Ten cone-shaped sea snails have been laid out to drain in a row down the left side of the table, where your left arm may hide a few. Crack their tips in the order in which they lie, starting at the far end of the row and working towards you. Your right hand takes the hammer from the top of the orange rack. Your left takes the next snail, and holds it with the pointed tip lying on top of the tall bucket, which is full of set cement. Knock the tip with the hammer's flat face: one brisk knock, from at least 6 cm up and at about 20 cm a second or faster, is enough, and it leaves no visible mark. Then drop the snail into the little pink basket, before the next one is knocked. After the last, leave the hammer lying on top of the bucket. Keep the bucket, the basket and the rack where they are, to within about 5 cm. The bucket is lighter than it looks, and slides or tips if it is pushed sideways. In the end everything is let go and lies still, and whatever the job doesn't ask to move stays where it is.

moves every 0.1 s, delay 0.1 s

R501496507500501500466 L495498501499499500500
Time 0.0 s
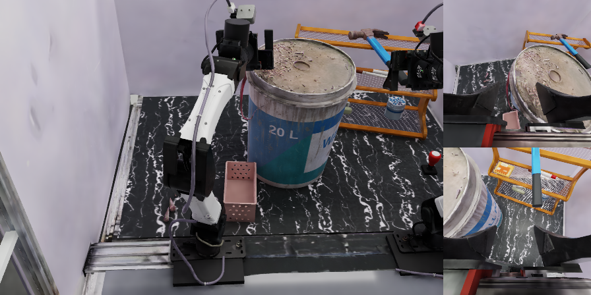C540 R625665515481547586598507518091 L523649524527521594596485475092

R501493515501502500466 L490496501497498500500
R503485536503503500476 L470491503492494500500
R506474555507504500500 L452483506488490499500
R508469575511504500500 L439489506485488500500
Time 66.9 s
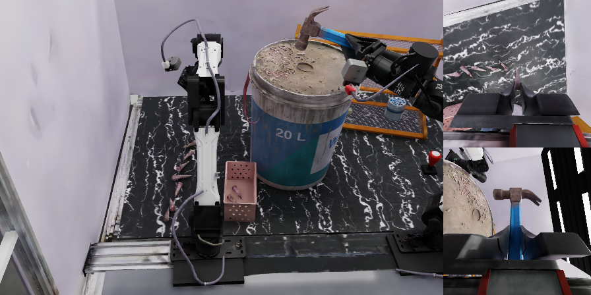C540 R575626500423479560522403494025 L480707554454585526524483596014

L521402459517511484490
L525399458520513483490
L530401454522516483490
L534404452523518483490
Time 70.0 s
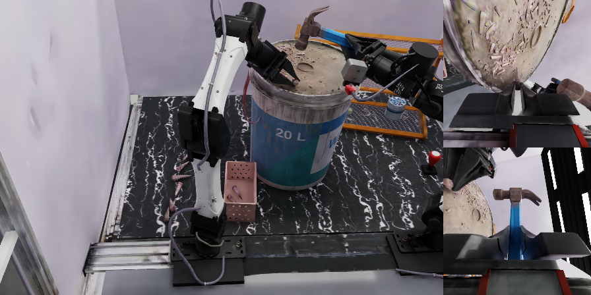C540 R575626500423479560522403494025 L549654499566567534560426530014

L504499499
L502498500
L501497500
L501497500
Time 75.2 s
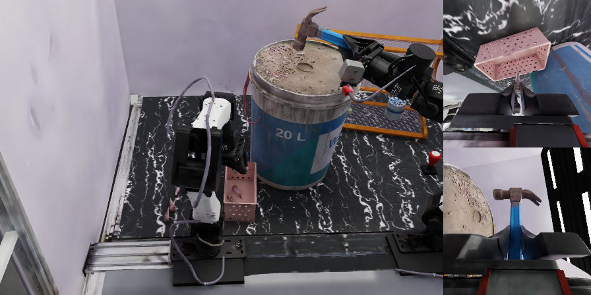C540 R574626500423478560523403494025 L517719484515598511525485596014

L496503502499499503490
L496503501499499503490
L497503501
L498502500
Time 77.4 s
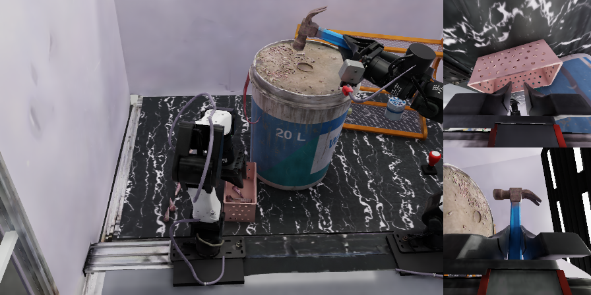C540 R574626500423478560523403494025 L516732484512599510525487596031

L491480513497493503500
L483471524496488505500
L471469543493481508500
L461475550490476510500
L454487555487474513500
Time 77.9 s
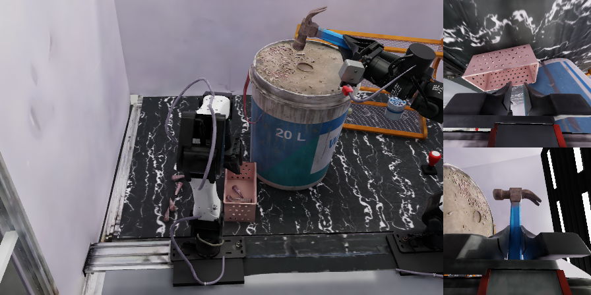C540 R574626500423478560523403494025 L512724495508599509515490598031

L452495556487474515500
L451503557488475517500
L451507557489476518500
L450512556490478520500
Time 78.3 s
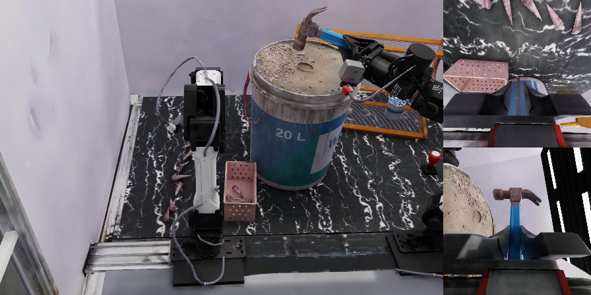C540 R574626500423478560523403494025 L499725516494600499491501600031

L449515555491479521500
L450519550492481521500
L451521546492482521500
L457520533493485518500
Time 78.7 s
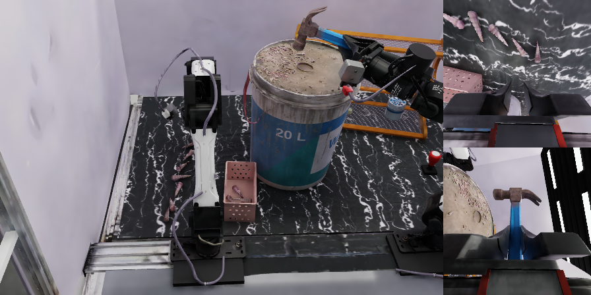C540 R574626500423478560523403494025 L487732538478597491473503596031

L464517523494487516500
L474508505494491512500
L482500496496494509500
L487494491496496506500
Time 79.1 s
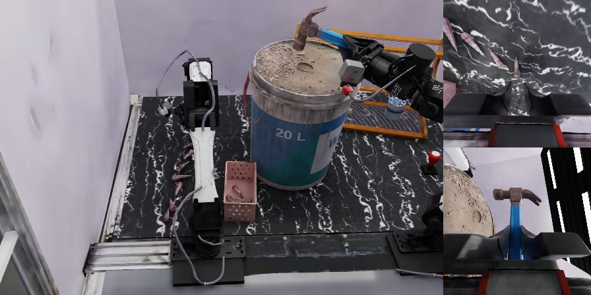C540 R574626500423478560523403494025 L479740549468594486463502593031

L490493490497497504500
L491493491497498503500
L492493492497498503500
L491493492497498503500
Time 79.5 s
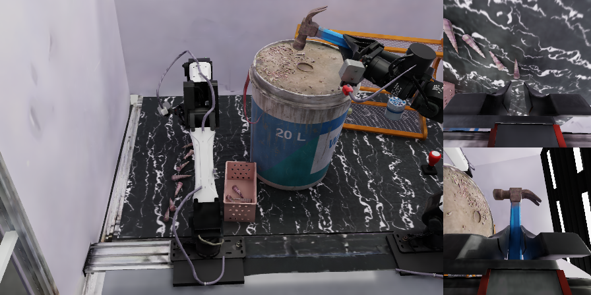C540 R574626500423478560523403494025 L478740549467593485461501592031

L491493492497498503500
L492493494498498503500
L495494496
L498496498
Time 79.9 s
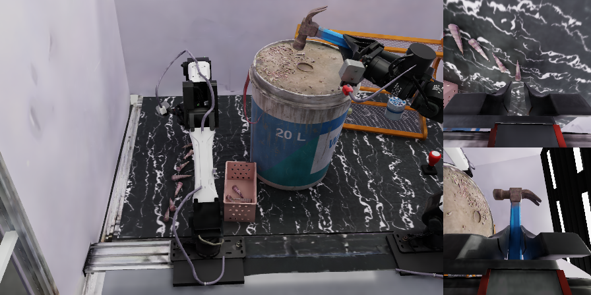C540 R574626500423478560523403494025 L476739547465592482460503592031

L500498500
L501498501
L501498502
L501499501
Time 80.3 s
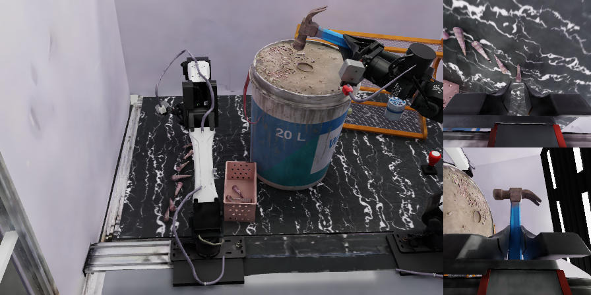C540 R574626500423478560523403494025 L476739546464591481459503591031

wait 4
L501506501
L502513501
L502521501500501500500
L502526501
L501524503
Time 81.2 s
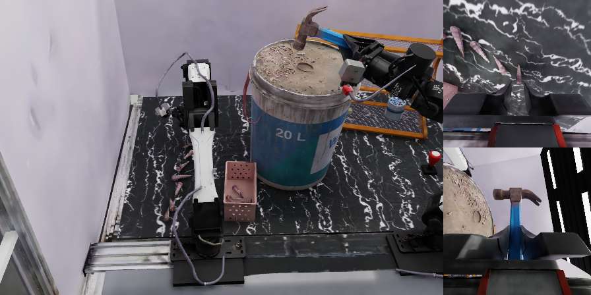C540 R574626500423478560523403494025 L476742546464591480459504591031

L501523504
L501517503501501500495
L501513502
L501510501
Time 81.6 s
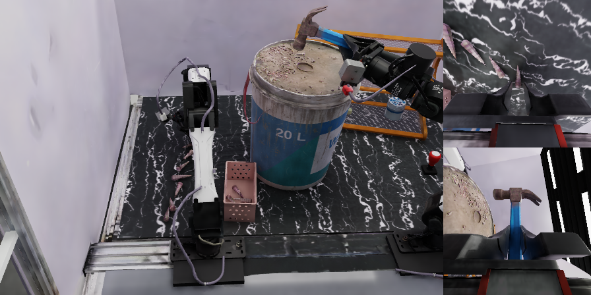C540 R574626500423478560523403494025 L476746547464592482459503591029

L502509500
L502509498
L502509498
L501508498499501500494
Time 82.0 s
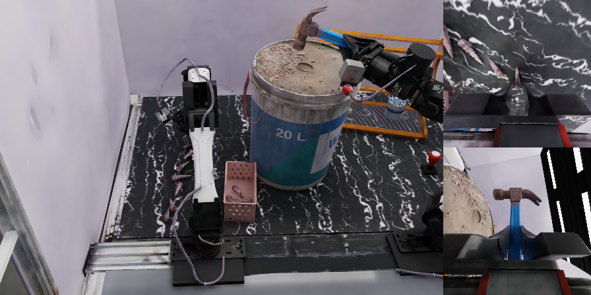C540 R574626500423478560523403494025 L476747547464592482459502591027

L501504499499501500494
L500502500500501500475
L500501500499501500478
L500501499499501500486
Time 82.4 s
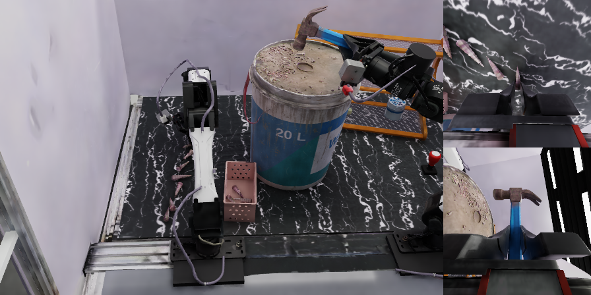C540 R574626500423478560523403494025 L476748547464592482459502591014

L500501500499501500486
L500501499499501500486
R499501500 L500484499501501500490
R498500500499501499490 L500467499503501500490
R497500500 L502441495506501500490
R495499500498502499490 L504415492510502499490
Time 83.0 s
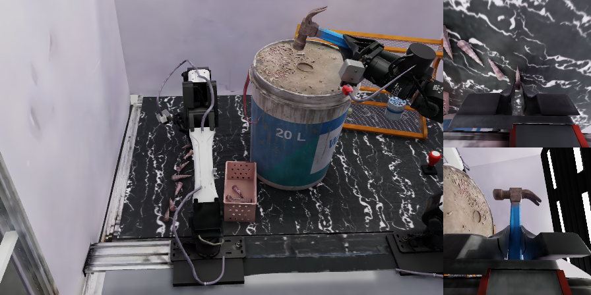C540 R574626500423478561523403494025 L476747546464591481460503592014

R495500500497503499490 L507393486516503499490
R495500500497504499490 L509383480520505498490
R495501499497504499490 L514388471521506497490
R496502500497504499490 L519402463519508496490
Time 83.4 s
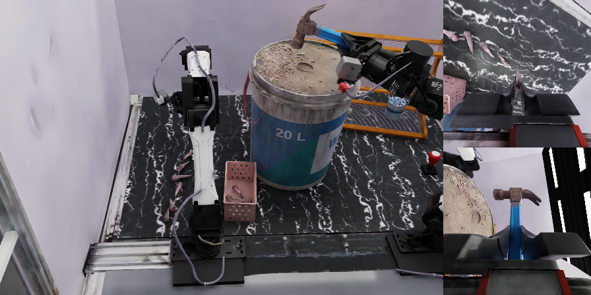C540 R572625500424480562522403495025 L476720544463593497462488592014

R497502500498503499490 L525416459517510496490
R498502500498503500490 L529422460517512495490
R499502499 L533423459520514495490
R499502499 L535421458522515495490
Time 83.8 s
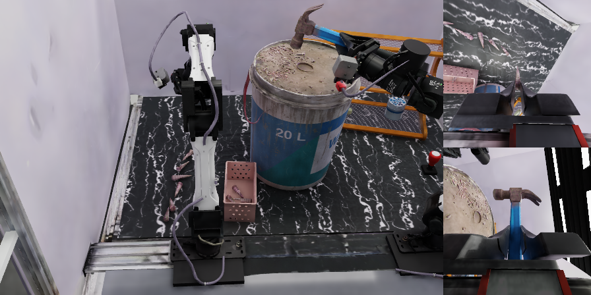C540 R572625500426481565521402496025 L481692534464591519469469590014

R499501498 L538422456523518495490
R498501498 L541423456524519494490
R498501498 L546428458525522494490
L549429460525524493490
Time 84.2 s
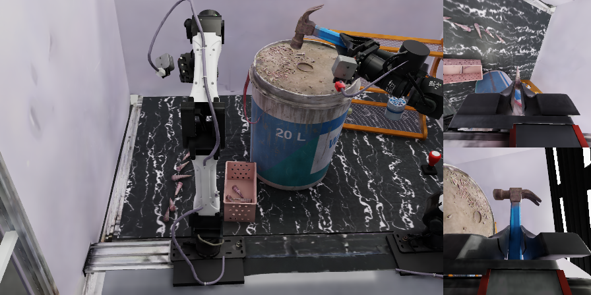C540 R571625500427482565521402496025 L490668520471585545482449584014

L555431462526528492490
L558433464526530491490
L564443467524533490490
L569447471523535489490
